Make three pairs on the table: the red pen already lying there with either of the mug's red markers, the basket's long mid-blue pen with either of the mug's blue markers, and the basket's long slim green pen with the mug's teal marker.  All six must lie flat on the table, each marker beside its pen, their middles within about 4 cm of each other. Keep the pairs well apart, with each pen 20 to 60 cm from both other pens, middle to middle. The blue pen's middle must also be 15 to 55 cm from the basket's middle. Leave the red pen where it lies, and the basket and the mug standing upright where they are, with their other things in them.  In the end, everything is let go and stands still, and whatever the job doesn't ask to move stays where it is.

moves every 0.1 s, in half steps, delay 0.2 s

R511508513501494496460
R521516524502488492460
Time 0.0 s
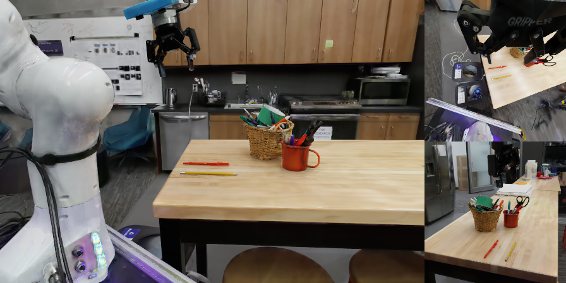C516 R477510437516598490408518535088e407439339

R547532553504474484460
R568548574505462479460
R588562595507452473460
R597572608505446470464
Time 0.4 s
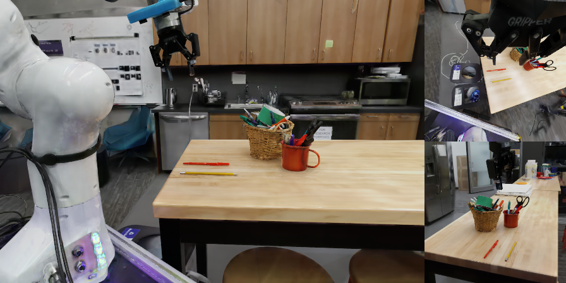C516 R482513443522597494407523528057e409438342

R602578613505442470474
R606578616505440470483
R612578616506440468492
R616576615506442468500
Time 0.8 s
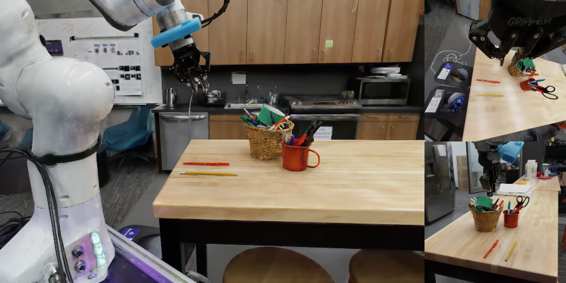C516 R495523460538592507407538503021e416434353

R609574611505444470500
R604570607507448473500
R587552591505458479500
R571538579504468484500
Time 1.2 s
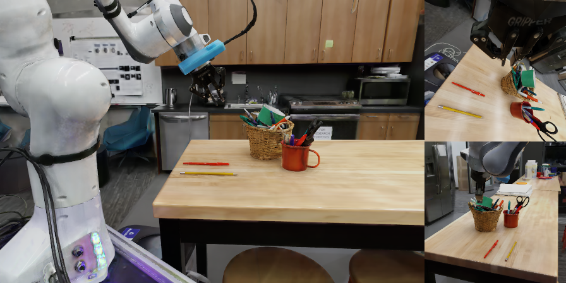C516 R510534475548584523418553479022e427431367

R546518556504482491500
R527504542503490495500
R516494527503496497500
R510488519
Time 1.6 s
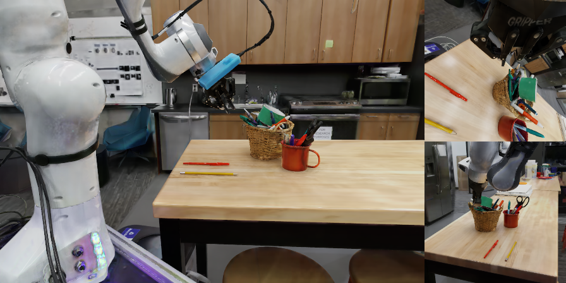C516 R517540482549582530424557469022e436432377

R509488513
R510490511
R511494507
R507496506
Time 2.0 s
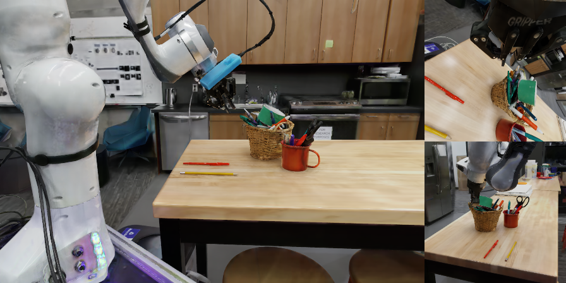C516 R517539484550581531425558469022e437432378

R503500503
hold
hold
hold
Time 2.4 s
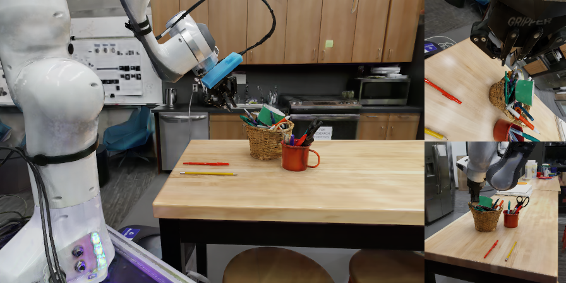C516 R518539484550581531425559469022e437432379

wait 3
R515512499500498500500
R529522499500494498500
R541536502500494500500
R546546505
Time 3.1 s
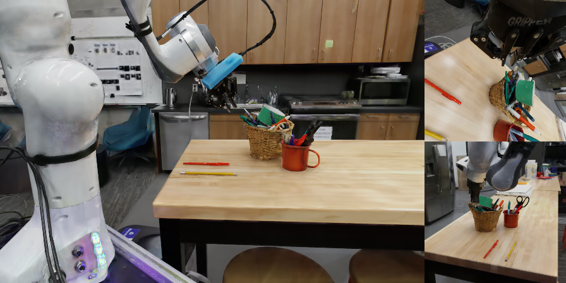C516 R519539484550580532426559468022e439433380

R540548512
R535546519
R522530518
R515516514
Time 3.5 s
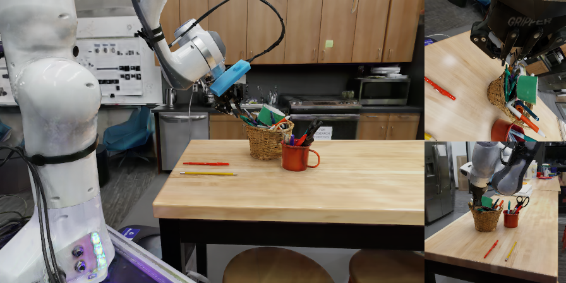C516 R525546485549581533426559467022e444434383

R508504508
R505498503
R504496501
R502496499
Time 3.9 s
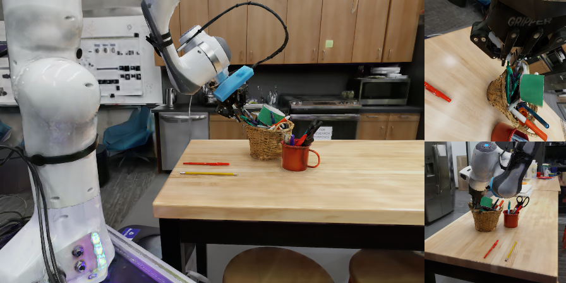C516 R526548486549581533426558467022e448435386

hold
hold
hold
hold
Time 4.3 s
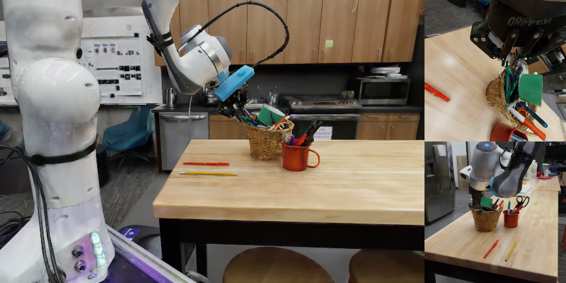C516 R527548486549581533426559467022e448435386

hold
hold
hold
hold
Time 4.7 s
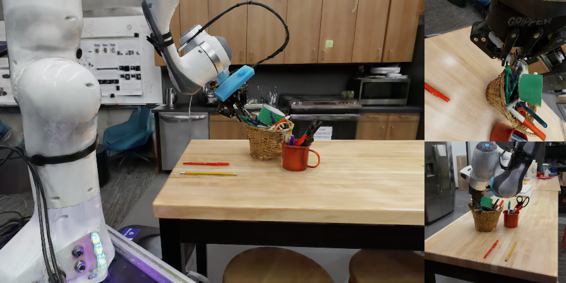C516 R527548486549581533426559467022e448435386

R500500498500500500478
R500500498500500500478
R500500498500498500481
R500500500500498500490
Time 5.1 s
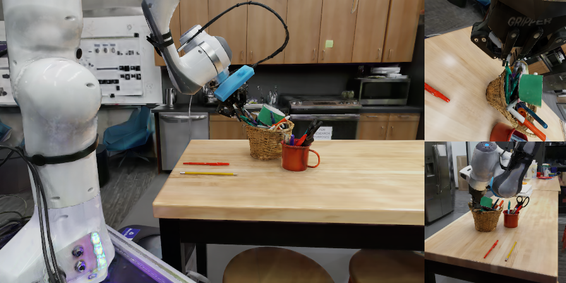C516 R527548486549581533426559467009e448435386

R500500500500498500495
R498500500500498500495
R490494508500498500495
R482490516
R465478533
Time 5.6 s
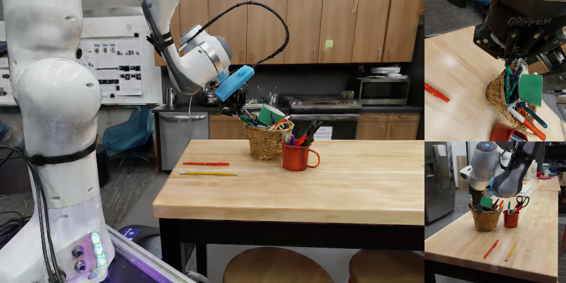C516 R527548486549581533426559467005e448435386

R453468548
R439458564
R432454570
R429452571494504499495
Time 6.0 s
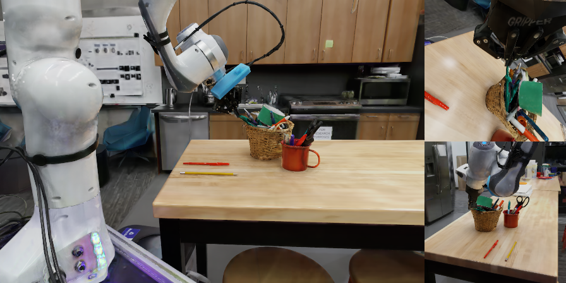C516 R521545493548580536426559467005e446435386

R429452571494504499495
R430454569494504499495
R432454568494504499495
R434462568492502500495
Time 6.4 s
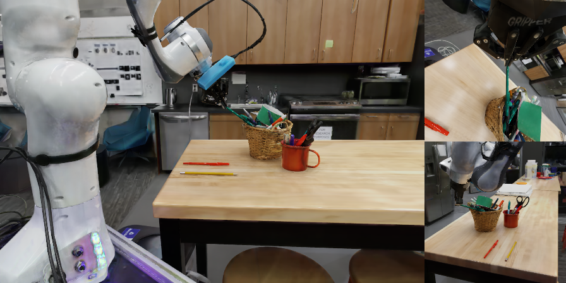C516 R510537504548580536427560466005e442435387

R434470568489502502495
R447512559477492503495
R456556553466480504495
R474600541449466508495
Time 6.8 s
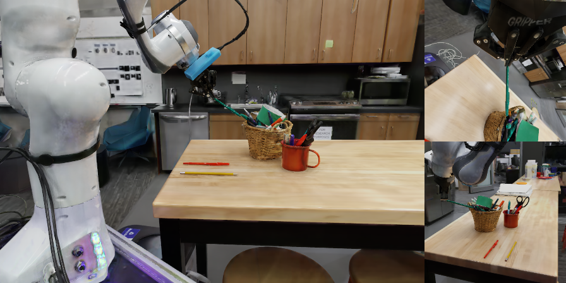C516 R500531514549580535429560464005e441435390

R486630534436456509495
R495626528427448511495
R498612524425444513495
R497596522425444513495
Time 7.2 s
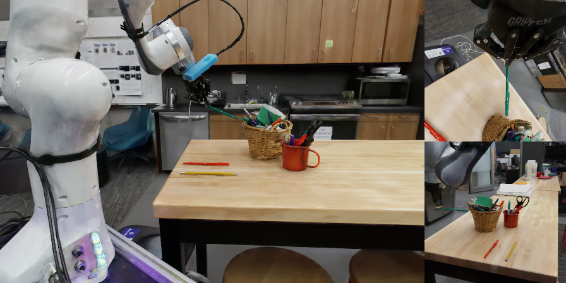C516 R496546517542588521438545436005e446440398

R495584519427444513495
R493586519438454512495
R490594516448462512495
R490596514464476512495
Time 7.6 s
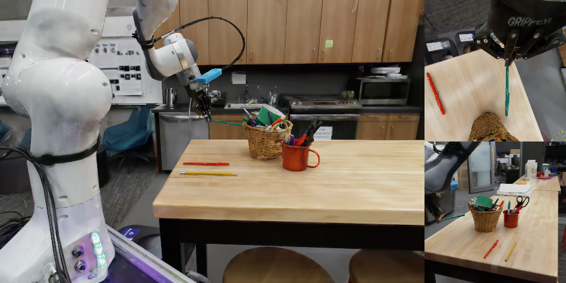C516 R497559517538593500460516410005e454448410

R493592513477488509495
R498574510486494505495
R501558506491498502495
R499538506494498501495
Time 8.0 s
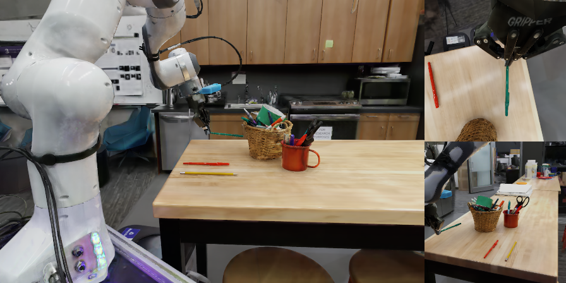C516 R496573518534594491469503405005e458456418

R498526508
R498516510
R498508510
R498506510
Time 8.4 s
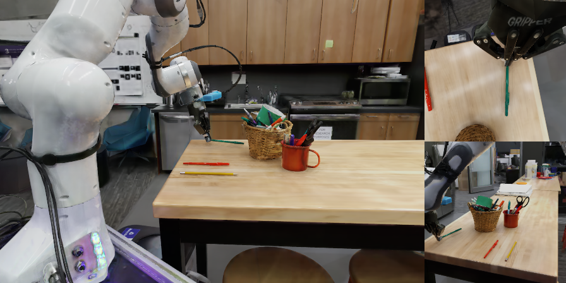C516 R496577518534593490470500405005e460459421

R498504508
R498506508
R496506507
R497506505
R497504503
hold
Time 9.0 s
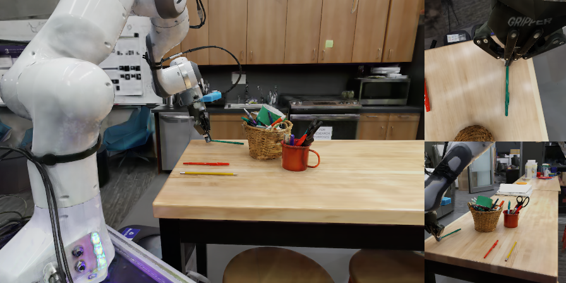C516 R496578519534594490470501405005e460459421

hold
R501498496
R501496496
R499498496
